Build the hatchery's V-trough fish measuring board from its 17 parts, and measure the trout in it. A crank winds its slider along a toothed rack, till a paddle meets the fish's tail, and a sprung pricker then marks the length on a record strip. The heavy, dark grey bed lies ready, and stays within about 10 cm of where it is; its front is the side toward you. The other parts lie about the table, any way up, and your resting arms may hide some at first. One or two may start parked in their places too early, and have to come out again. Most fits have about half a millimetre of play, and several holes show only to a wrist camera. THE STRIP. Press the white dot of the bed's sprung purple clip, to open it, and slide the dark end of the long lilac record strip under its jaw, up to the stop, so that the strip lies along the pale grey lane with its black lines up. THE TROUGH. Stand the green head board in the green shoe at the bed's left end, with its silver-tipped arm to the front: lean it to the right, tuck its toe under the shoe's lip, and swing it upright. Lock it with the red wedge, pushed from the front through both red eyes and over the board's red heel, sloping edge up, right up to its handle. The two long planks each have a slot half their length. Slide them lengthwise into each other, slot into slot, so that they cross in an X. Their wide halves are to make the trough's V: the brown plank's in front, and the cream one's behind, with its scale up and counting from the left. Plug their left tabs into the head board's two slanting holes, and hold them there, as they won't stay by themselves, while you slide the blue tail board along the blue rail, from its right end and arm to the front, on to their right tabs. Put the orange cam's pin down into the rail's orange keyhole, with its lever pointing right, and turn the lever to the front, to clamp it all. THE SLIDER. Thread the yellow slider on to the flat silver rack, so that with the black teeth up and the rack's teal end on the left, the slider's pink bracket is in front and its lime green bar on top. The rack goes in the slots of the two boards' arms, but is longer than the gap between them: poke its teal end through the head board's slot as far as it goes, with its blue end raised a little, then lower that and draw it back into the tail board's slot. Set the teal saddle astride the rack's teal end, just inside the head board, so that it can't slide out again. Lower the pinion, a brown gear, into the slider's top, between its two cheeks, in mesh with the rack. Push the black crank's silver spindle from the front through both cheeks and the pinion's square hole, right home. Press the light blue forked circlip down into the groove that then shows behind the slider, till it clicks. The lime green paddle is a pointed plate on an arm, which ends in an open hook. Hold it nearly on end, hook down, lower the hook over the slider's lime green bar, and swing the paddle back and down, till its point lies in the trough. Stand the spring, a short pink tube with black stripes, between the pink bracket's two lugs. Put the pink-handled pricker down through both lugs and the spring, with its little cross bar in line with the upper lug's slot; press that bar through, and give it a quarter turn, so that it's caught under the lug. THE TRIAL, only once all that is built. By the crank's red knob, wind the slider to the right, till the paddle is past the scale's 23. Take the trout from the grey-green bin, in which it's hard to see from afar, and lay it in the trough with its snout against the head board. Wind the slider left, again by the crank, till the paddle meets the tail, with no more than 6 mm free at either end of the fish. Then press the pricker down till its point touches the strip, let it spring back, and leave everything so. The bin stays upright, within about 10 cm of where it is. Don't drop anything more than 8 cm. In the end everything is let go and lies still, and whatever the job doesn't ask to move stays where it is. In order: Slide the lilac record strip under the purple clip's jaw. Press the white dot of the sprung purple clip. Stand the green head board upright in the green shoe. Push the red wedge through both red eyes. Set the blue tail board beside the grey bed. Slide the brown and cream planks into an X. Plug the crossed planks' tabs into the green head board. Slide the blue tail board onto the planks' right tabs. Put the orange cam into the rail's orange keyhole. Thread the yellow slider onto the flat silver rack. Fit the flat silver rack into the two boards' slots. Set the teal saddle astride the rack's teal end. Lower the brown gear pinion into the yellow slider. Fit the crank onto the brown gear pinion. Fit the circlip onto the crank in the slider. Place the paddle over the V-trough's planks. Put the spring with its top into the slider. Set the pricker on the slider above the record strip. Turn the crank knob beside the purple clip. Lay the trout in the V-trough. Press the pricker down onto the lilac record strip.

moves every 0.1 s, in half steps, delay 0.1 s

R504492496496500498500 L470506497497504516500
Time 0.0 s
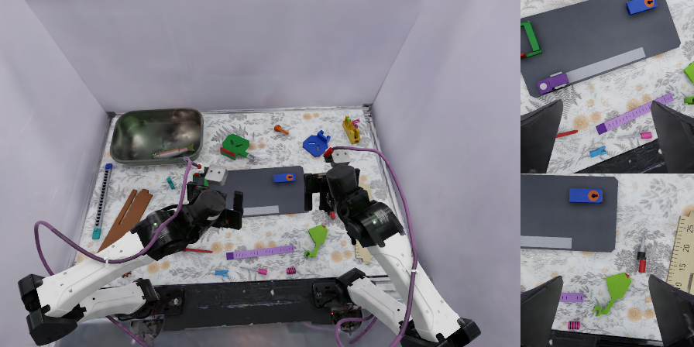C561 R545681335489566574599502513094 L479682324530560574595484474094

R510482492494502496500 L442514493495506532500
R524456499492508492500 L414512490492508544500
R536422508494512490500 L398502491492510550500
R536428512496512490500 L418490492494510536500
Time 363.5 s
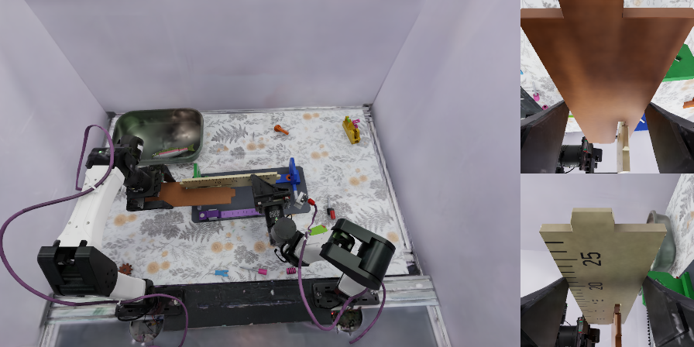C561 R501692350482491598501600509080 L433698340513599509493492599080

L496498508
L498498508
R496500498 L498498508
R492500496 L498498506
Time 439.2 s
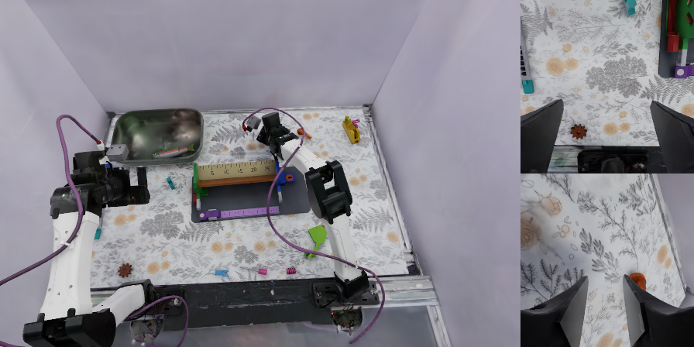C561 R519731419492566575545435562040 L410686334497581558600498508093

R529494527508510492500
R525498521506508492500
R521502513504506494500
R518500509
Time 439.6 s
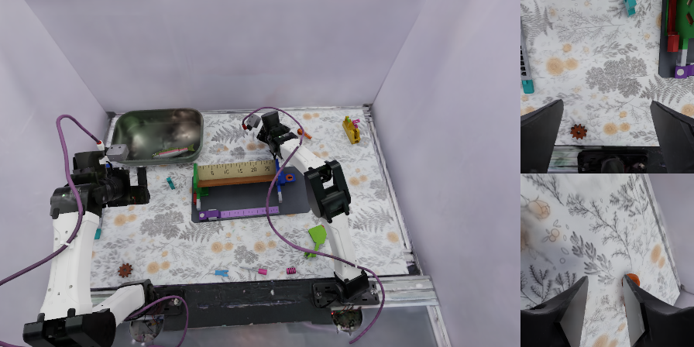C561 R520730422495564576544433559040 L410686334497581558600498508093

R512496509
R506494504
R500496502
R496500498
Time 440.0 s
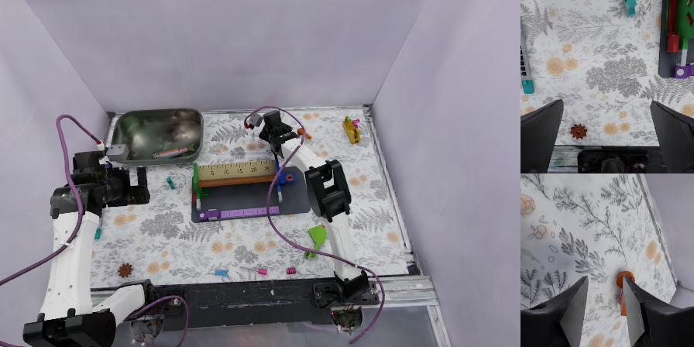C561 R523730423498563577544431557040 L410686334497581558600498508093

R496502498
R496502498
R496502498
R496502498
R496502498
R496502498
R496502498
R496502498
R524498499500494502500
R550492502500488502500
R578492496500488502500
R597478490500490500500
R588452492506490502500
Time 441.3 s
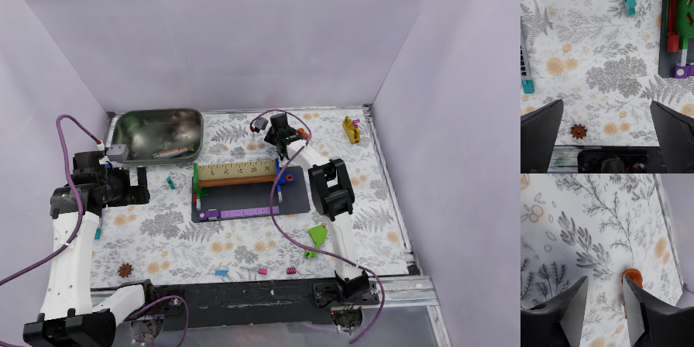C561 R530736422496567574542434562040 L410686334497581558600498508093

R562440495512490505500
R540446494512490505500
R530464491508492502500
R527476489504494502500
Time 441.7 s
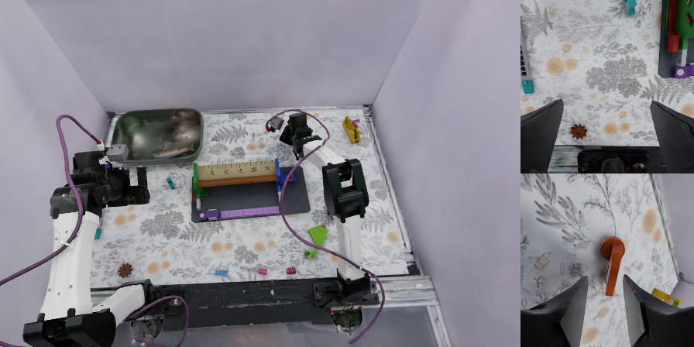C561 R542732421495565576542433561040 L410686334497581558600498508093

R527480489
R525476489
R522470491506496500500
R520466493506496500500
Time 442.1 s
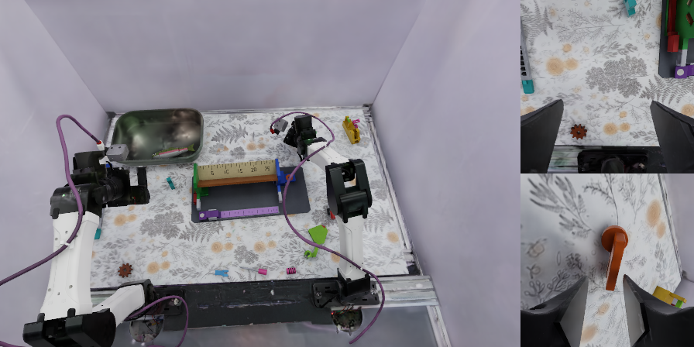C561 R546734420494566575542434562040 L410686334497581558600498508093

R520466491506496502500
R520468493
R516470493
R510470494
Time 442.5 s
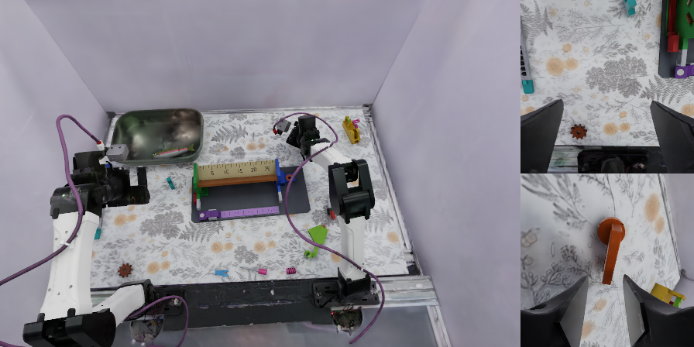C561 R548734420494566575541433562040 L410686334497581558600498508093

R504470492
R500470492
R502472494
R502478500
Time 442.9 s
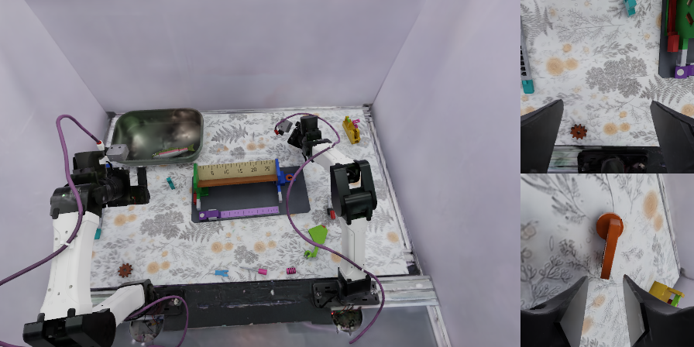C561 R549732419493565575541433562040 L410686334497581558600498508093

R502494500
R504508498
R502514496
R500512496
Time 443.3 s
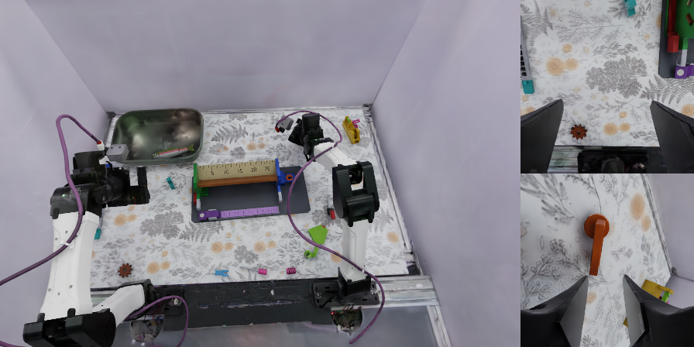C561 R549729420492563577541432560040 L410686334497581558600498508093

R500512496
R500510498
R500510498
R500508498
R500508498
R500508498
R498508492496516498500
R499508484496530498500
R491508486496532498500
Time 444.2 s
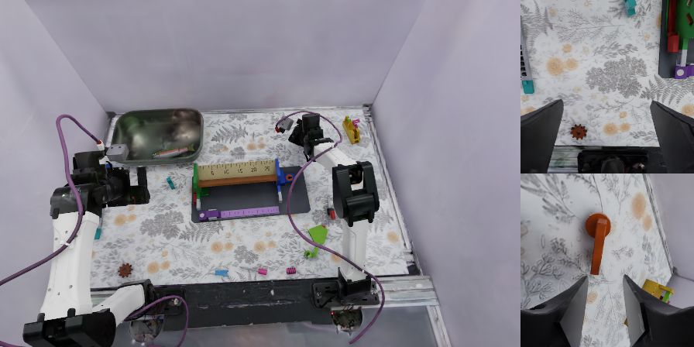C561 R550729419493564577542432560040 L410686334497581558600498508093

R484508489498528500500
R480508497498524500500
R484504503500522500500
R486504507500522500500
